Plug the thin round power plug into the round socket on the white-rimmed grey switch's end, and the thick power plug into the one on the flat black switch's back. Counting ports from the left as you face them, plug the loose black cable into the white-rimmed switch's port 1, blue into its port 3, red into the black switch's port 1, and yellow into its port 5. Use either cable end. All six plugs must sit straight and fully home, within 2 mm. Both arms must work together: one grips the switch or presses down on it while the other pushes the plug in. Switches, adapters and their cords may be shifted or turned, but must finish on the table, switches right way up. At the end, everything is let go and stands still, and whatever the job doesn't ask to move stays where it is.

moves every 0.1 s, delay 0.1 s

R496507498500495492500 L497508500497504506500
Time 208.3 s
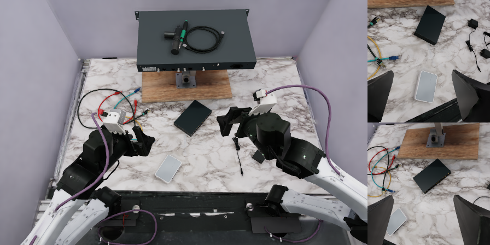C561 R538662347466529589593527527090 L463681340543538582588462471090

R492514495500490483500 L493515499494509512500
R483523493499483473500 L479523508490507518500
R475530490498477466500 L468524516487505522500
R468532488498472462500 L462520522485504523500
R466529487499469461500 L461517524485505524500
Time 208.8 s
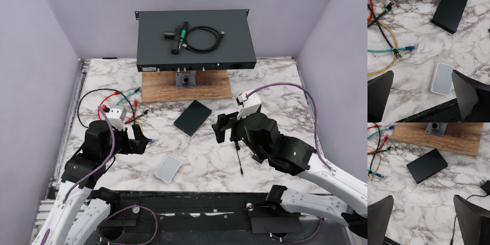C561 R532673346461544581591501542090 L453691345532558574594476478090

R465526486501467462500 L465516522485506522500
R466524485501466463500 L466516520486506521500
R466524485501464464500 L472511517489505517500
R466526485500463465500 L475507515492504515500
R467528485500462466500 L480500513496503511500
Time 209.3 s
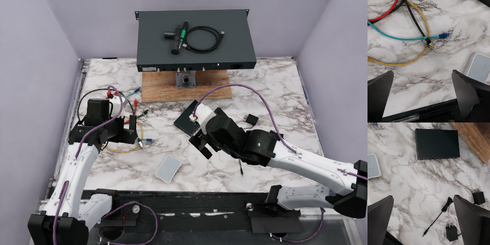C561 R518687341459567562558467574090 L442702353520580556597492478090

R467529484499461467500 L483498511497501509500
R467529483498460469500 L488495507499500506500
R467529482497459470500 L491493504501500504500
R469529482496457471500 L494491502502500503500
R470530481495456471500 L494490502503500502500
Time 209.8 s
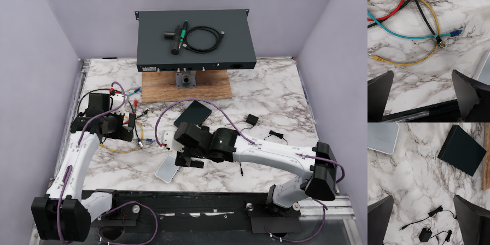C561 R505702336466585540504459591090 L439704355516584552597497476090

R471531480494455472500 L495490502502499502500
R472532479493455473500 L495490503502499502500
R473532479491455475500 L496491502
R474531479490456475500 L497494502
R476529481489459478500 L498498500
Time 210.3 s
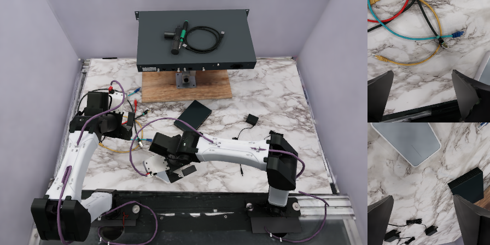C561 R493717331482597518448475582090 L438701356514583554597499476090

R478527481489462480500
R483522483489467483500
R485517484490472485500
R490511487492479489500
R493508488494484491500
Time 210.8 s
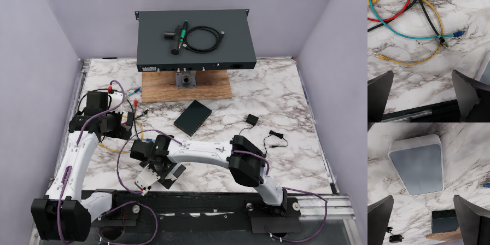C561 R483727328496600504420494560090 L438701355514583554597499476090

R500503489496489494500
R502499491497492495500
R504497492497495496500
R504496492497496497500
R503496493497497497500
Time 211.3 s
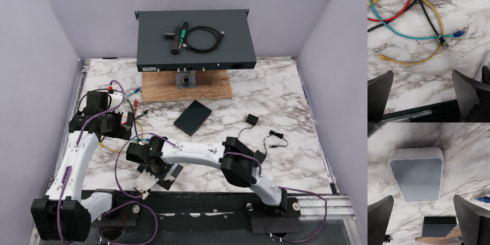C561 R482729327499600502416498554090 L438701355514583554597499476090

R503497493497497497500
R503497494498498497500
R503499495499498498500
R503501496
R501501498
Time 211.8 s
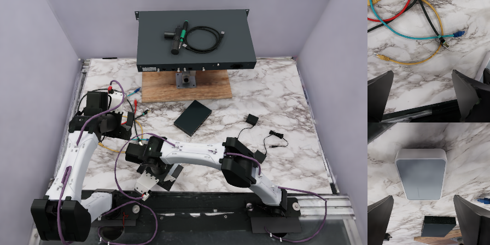C561 R482728325501600500414500552090 L438701355514583554597499476090

R501501500
hold
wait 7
R498510503500501501500
R496519504501501502500
R496525504
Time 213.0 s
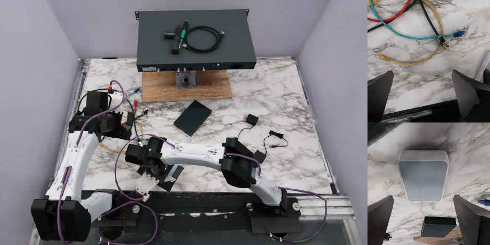C561 R482729325501600500414501551090 L438701355514583554597499476090

R497527504
R498525504501501501500
R499521503501501500500
R498514504
R498508504
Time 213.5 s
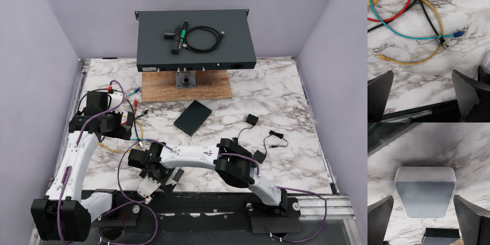C561 R483738324502600500414502551090 L438701355514583554597499476090

R498503504
R499502504
R499501504
R500501503
R500501502
